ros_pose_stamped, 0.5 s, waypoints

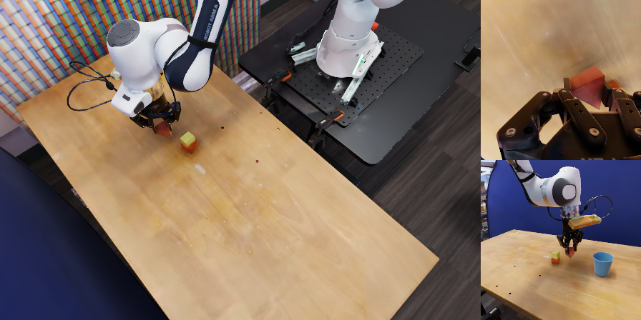R 588 -169 67, 1 1 -100, -87 50 0, 41. Camera 747 368 861, -29 -34 -89, -75 66 -1
pose: {position: {x: 0.5878, y: -0.1693, z: 0.0667}, orientation: {x: -0.502, y: 0.865, z: 0.001, w: 0.004}}
gripper: {position: 0.0409}

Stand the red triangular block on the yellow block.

pose: {position: {x: 0.5611, y: -0.1122, z: 0.1151}, orientation: {x: -0.500, y: 0.866, z: 0.000, w: 0.001}}
gripper: {position: 0.0005}
